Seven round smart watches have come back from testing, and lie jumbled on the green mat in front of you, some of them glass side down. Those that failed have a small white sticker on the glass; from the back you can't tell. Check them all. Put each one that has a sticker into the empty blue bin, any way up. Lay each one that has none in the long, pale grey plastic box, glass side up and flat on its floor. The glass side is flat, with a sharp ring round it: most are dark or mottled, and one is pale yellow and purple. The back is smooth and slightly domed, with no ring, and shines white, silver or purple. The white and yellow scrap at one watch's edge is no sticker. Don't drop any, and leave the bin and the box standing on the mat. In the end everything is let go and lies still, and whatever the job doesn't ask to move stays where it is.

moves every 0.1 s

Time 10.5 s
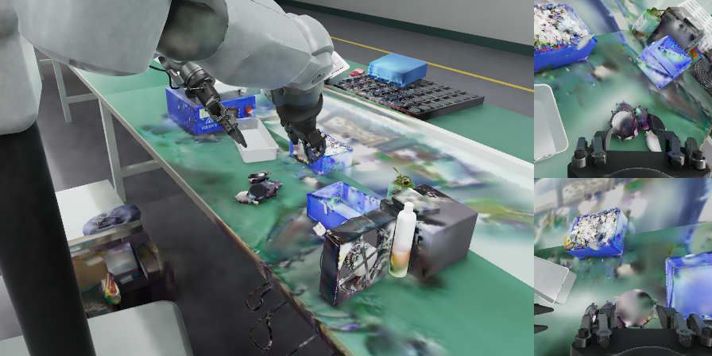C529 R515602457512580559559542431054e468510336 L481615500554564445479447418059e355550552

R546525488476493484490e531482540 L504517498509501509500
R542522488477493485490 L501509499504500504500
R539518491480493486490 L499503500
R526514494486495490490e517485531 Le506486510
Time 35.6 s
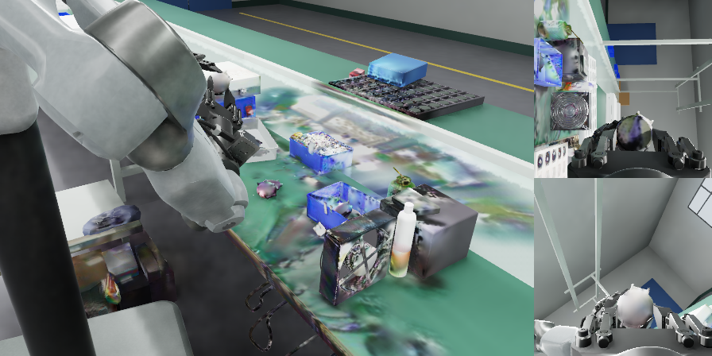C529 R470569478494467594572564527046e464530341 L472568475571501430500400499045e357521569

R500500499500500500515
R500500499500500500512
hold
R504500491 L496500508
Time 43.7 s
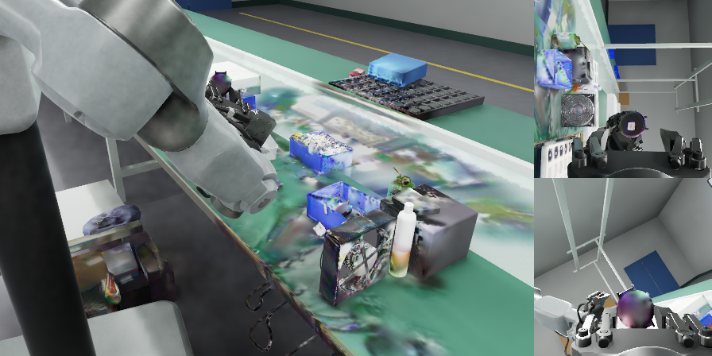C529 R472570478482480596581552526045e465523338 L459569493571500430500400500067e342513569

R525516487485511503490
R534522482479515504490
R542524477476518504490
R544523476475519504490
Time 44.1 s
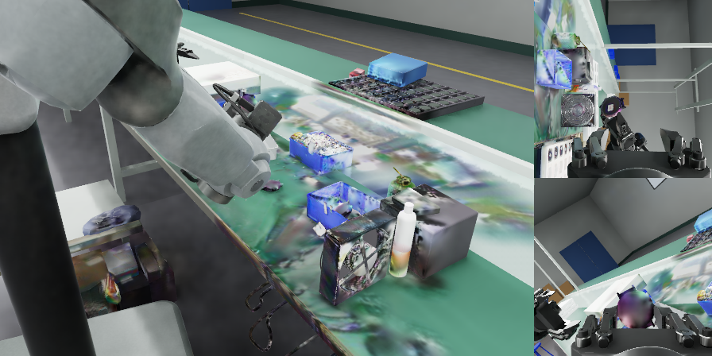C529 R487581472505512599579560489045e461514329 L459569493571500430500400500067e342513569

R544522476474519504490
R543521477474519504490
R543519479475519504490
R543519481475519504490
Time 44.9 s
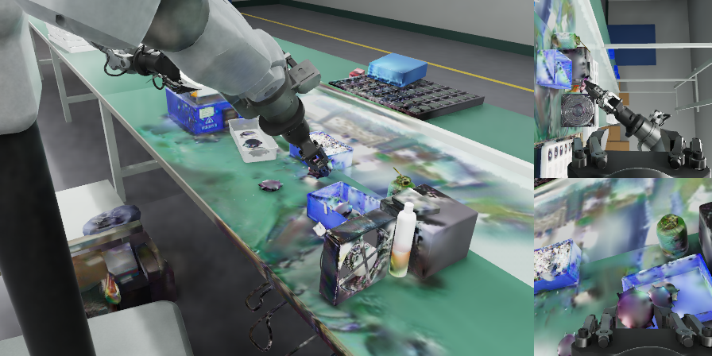C529 R524605449543579545540528413045e468506336 L459569493571500430500400500067e342513569

R542518491476516503490
R539520491477515504490
R529514496484511502490
R520509501489507501490
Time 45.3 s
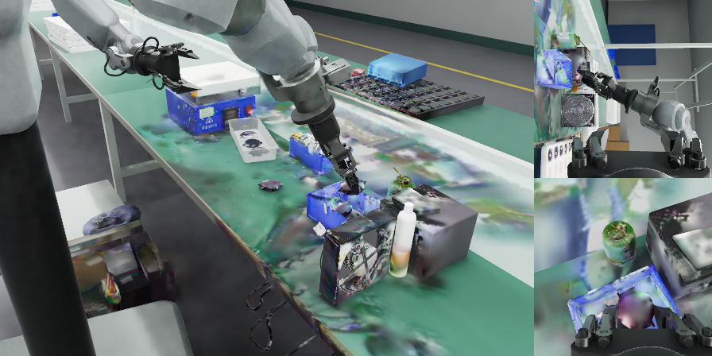C529 R537612443544589512520503402045e479508355 L459569493571500430500400500067e342513569

R509505501495503501490
R504500503
hold
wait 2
R502509500
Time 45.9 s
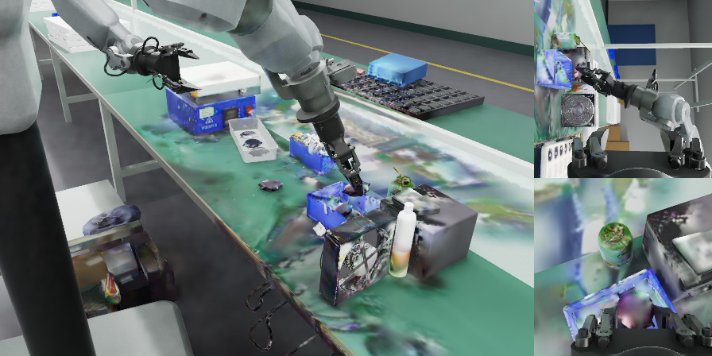C529 R539613444544589509519501402045e480509359 L459569493571500430500400500067e342513569

R503517500
R502531499
R502539500
R500533499
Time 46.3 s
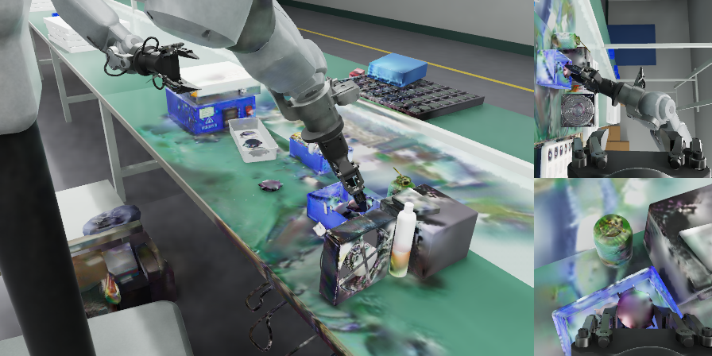C529 R542624444544589509519501402045e480513362 L459569493571500430500400500067e342513569

R499523500
R499512501499500500514
R498506500499500500510
R498503500500499500507
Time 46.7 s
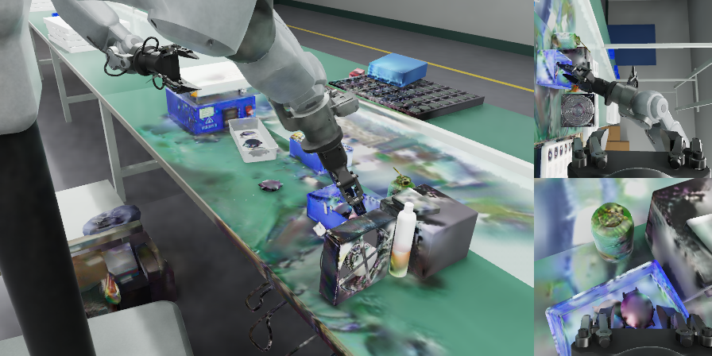C529 R542627445544589509519500402054e481515364 L459569493571500430500400500067e342513569

R499503499
R498503498
R498503499
R498502499
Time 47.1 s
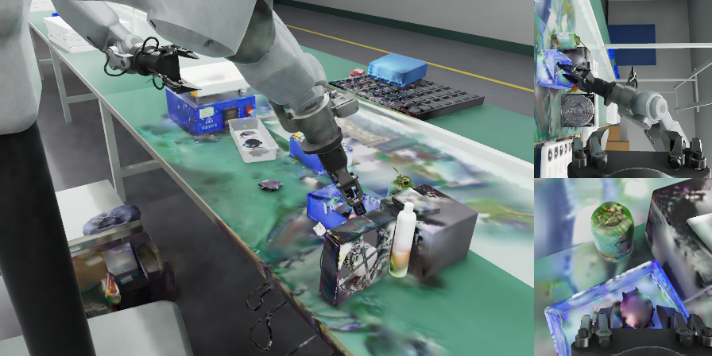C529 R542628444544589509519500402054e480515364 L459569493571500430500400500067e342513569

hold
hold
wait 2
R499491500
R497483500
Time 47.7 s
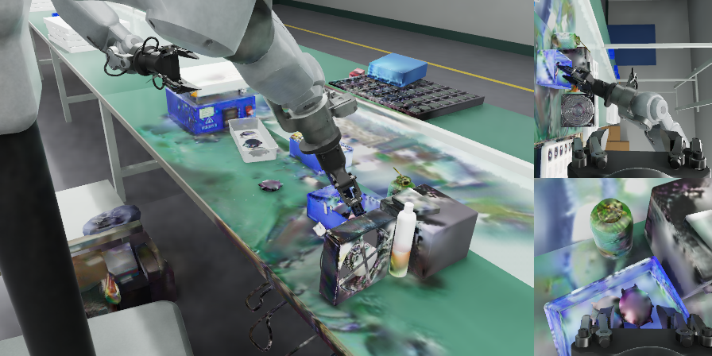C529 R540627444544590508520500402054e480514363 L459569493571500430500400500067e342513569

R494461503
R490445505500499500500
R474460523501491499500
R458483538501485499500
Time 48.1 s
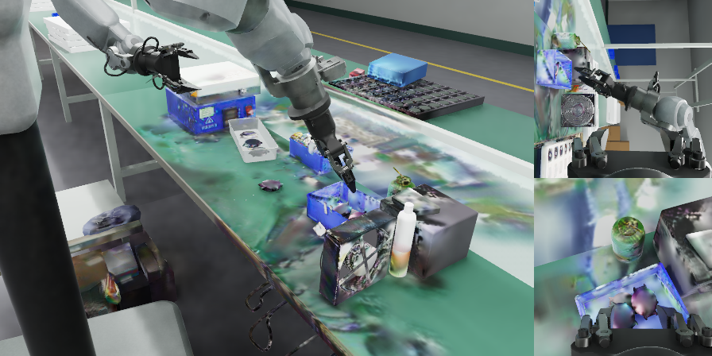C529 R532613449543589511527499404054e481508360 L459569493571500430500400500067e342513569

R443503543500483501500
R443507545500482501500
R442510544500482501500
R442510545500482501500
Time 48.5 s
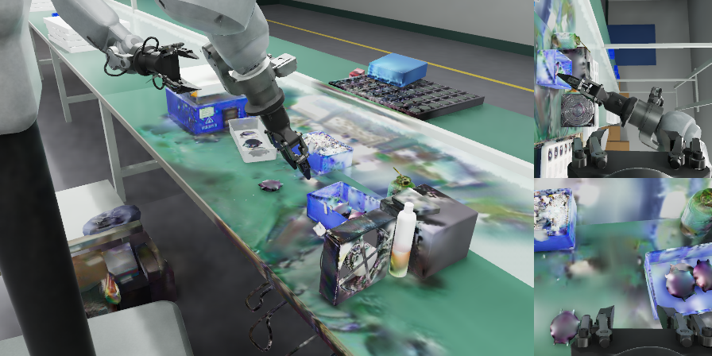C529 R511615466539590521549499413054e482510367 L459569493571500430500400500067e342513569

R444510543500483501505
R447509541500483501505
R461506530500488501500
R474504520500492501500
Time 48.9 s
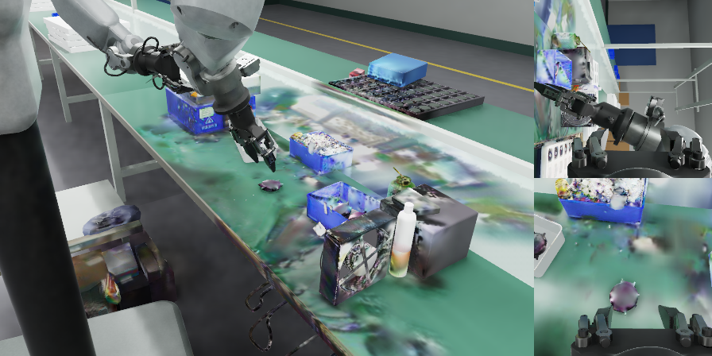C529 R493618479533590528565500424058e483513376 L459569493571500430500400500067e342513569

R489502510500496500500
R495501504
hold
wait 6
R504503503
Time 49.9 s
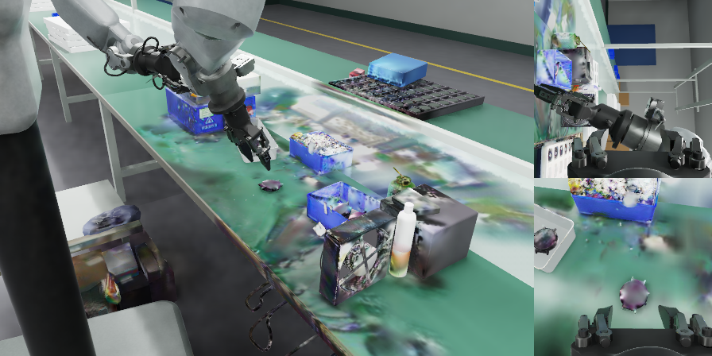C529 R492619481533590529567500425058e483514378 L459569493571500430500400500067e342513569

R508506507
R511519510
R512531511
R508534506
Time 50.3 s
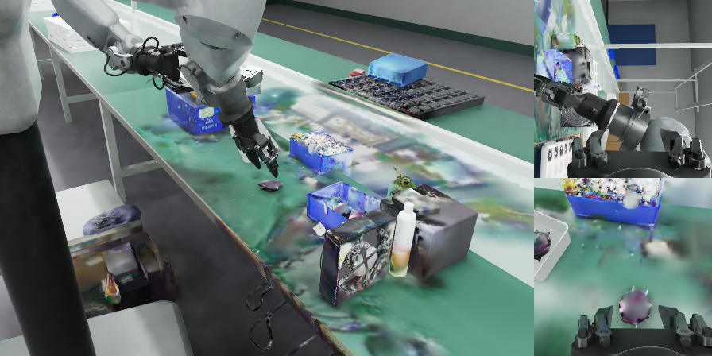C529 R496627485533590529567500426058e483517382 L459569493571500430500400500067e342513569

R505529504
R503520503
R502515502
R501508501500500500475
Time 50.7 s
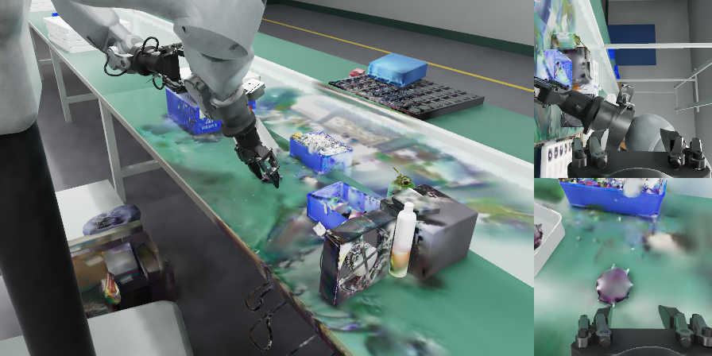C529 R497633486533590529567500426055e482520385 L459569493571500430500400500067e342513569

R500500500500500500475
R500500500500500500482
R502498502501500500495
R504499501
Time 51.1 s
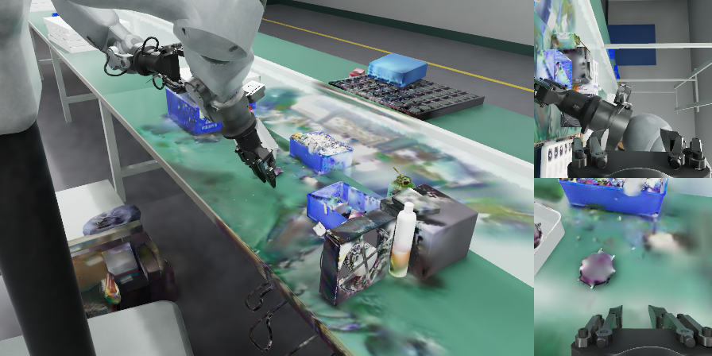C529 R496633486533590529567500426034e482521385 L459569493571500430500400500067e342513569

R502499501
R502499501
R502493503500496500505
R501487505500492500505
R504480510500483499515
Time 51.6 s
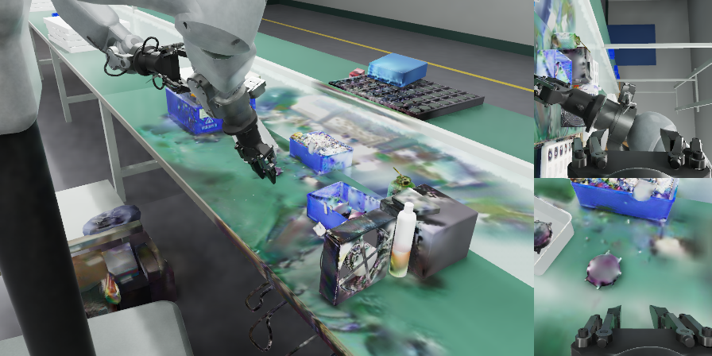C529 R495631488529590532574500433039e483518385 L459569493571500430500400500067e342513569

R504478514500475499512
R509482516500472499515
R511489517500472499509
R512495516499472499511e506463525
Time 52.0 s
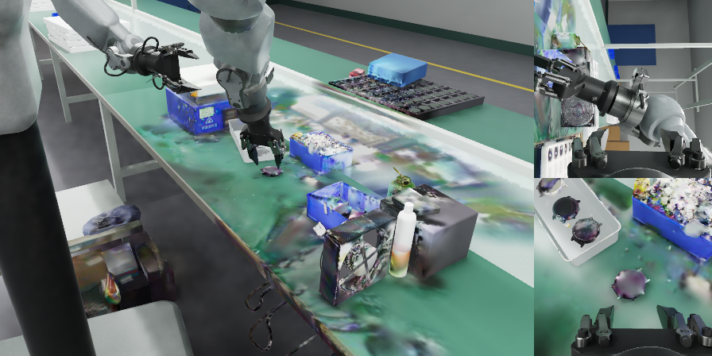C529 R495626495512590542595502469056e485508387 L459569493571500430500400500067e342513569

R509497518499471499507e504462534
R513502519499471497510
R511509521500473497507
R507517514499485498500
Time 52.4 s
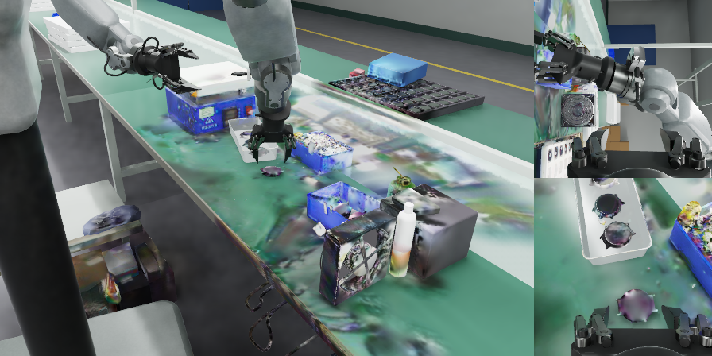C529 R498628503497590544600500507066e485501399 L459569493571500430500400500067e342513569

R504520508499496499500
R498518504
R498514502
R500507502500500500466
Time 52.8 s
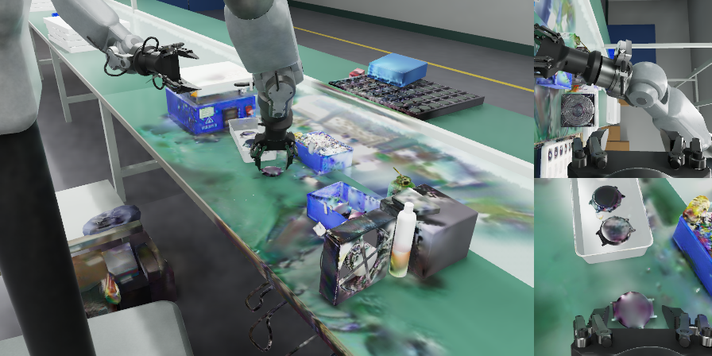C529 R498634505496590544600499509062e484504404 L459569493571500430500400500067e342513569

R500504500500500500466
R500502500500500500476
R500501499499500500480
R500501499499500500480
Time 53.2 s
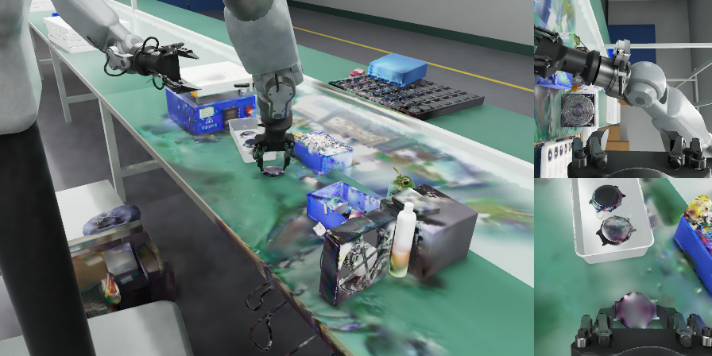C529 R498634505496590543600500509054e484505404 L459569493571500430500400500067e342513569

R500501500500500500480
hold
hold
hold
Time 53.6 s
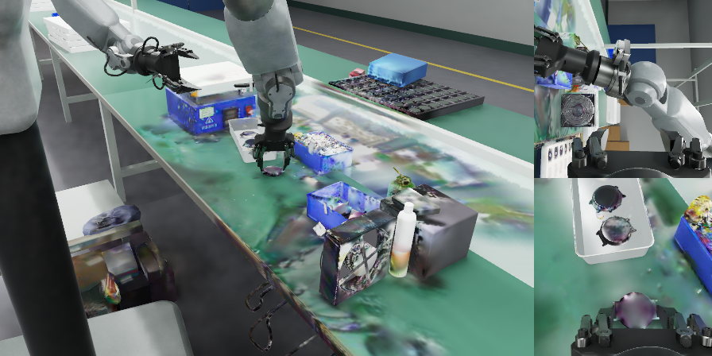C529 R498634505496590544600500510054e484504404 L459569493571500430500400500067e342513569

R500493499 L500500500500500500495
R500484499 L500500500500500500495
R499462498504500502490
R499444497509501504490
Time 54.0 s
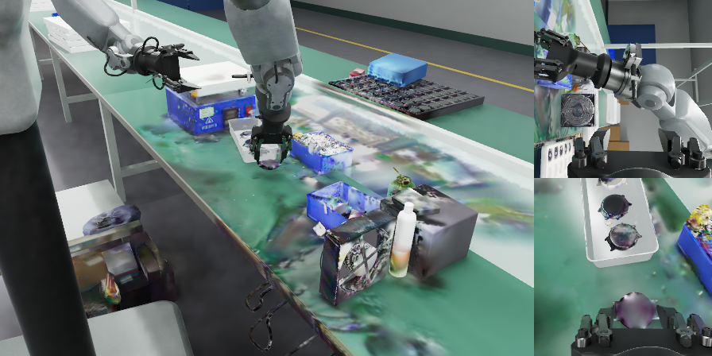C529 R496626504494589546599502510054e485501398 L459569493571500430500400500063e342513569

R494441490518503509490
R488445483526505513490
R486456473527506516490
R485462472527506516490
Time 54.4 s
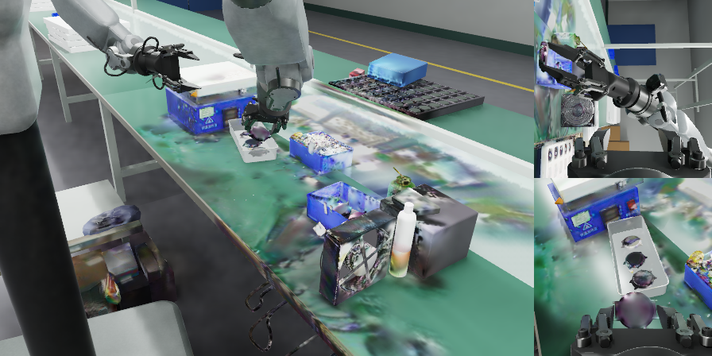C529 R489604500482564575598517509054e485499372 L459569493571500430500400500063e342513569

R484465473528506516490
R483466473528506517490
R484468473527506517490
R483468474527506517490
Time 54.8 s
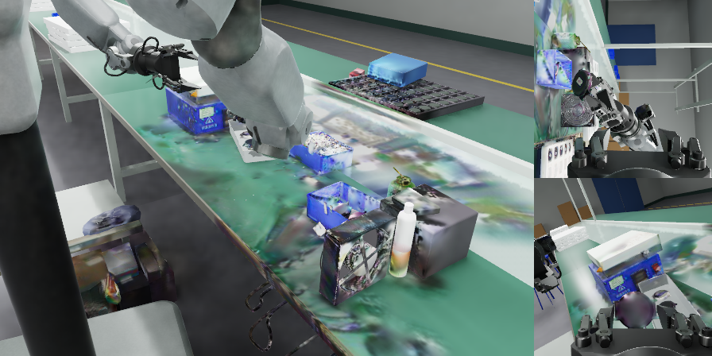C529 R481588491477523595593534514054e477510353 L459569493571500430500400500063e342513569

R482468475527506516490
R483469475527505516490
R483470477526504516490
R483472478525505515490
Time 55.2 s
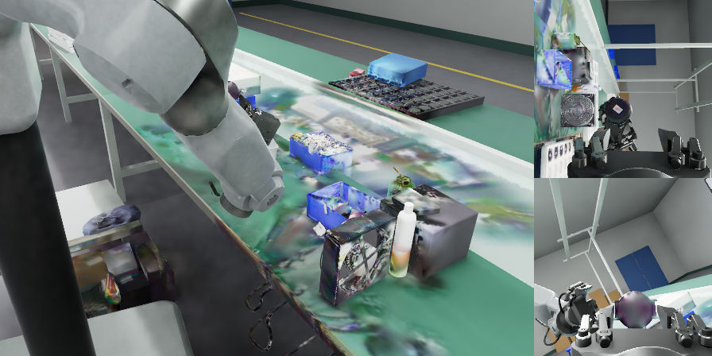C529 R474573482483479596585547525054e470523346 L459569493571500430500400500063e342513569

R487480484519504511490e477536491
R490488490512502508490e479530492
R498492496507502504490
R500497499
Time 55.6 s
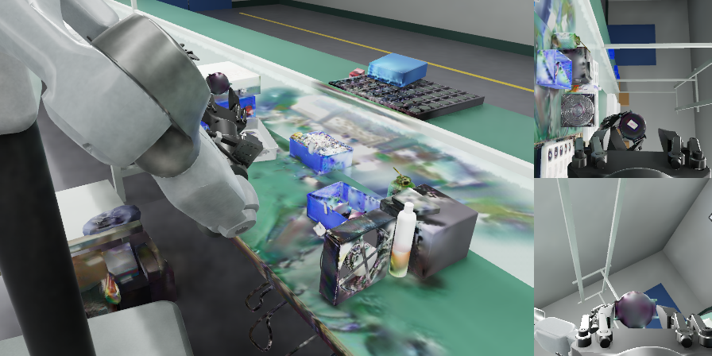C529 R470569478488463592581550530054e464533343 L459569493571500430500400500063e342513569

R502498500
R502497500
R502497500
R501497500
R501498500
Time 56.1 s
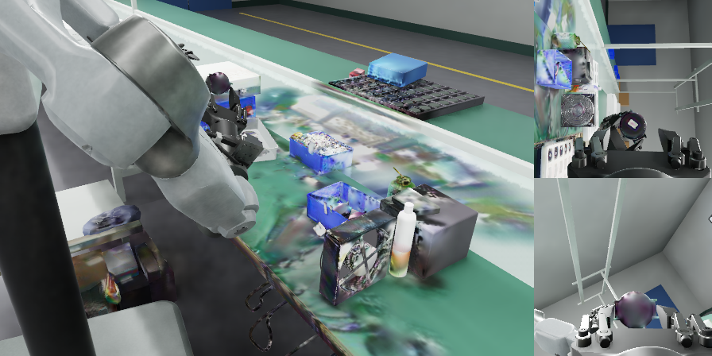C529 R470568478489462592581550530054e463533343 L459569493571500430500400500063e342513569

hold
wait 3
R506504498495501500490
R511508496491502500490
R522515489483505499490
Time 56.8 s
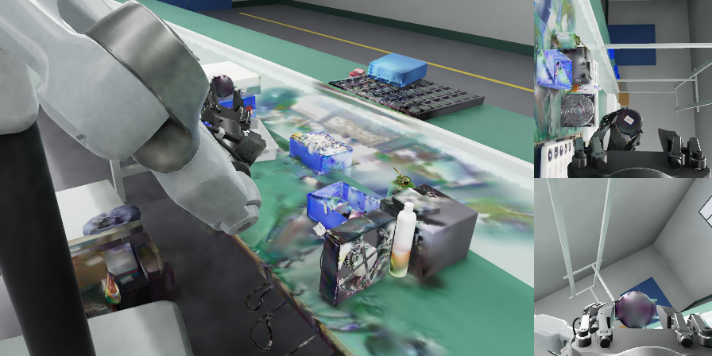C529 R474571477491472596581553523054e463528340 L459569493571500430500400500063e342513569

R530521485477508499490e492467468
R538522480473509499490e489463465
R541523479472510499490
R542521479471510498490
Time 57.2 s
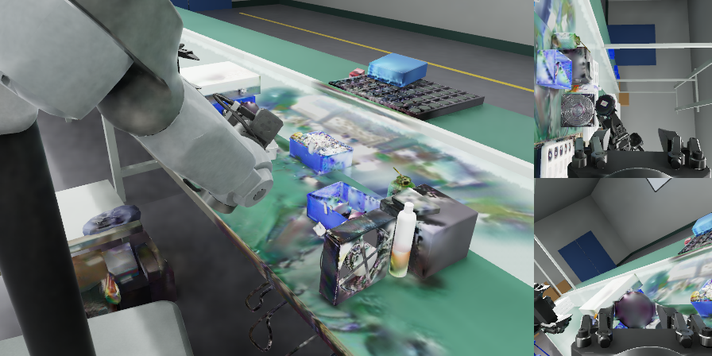C529 R488584471504512599582556490054e461515329 L459569493571500430500400500063e342513569

R540522480471510498490
R540519481472510497490
R539520482472509498490
R539520483472509499490
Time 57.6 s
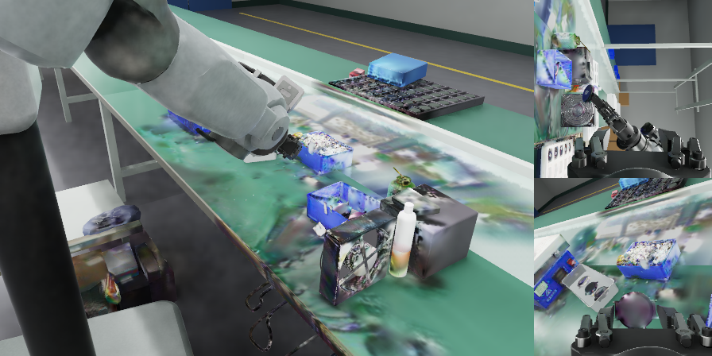C529 R504597461517554583578543455054e461507327 L459569493571500430500400500063e342513569

R540519485472509498490
R539519488472508498490
R539520489472508498490
R537519491473507498490
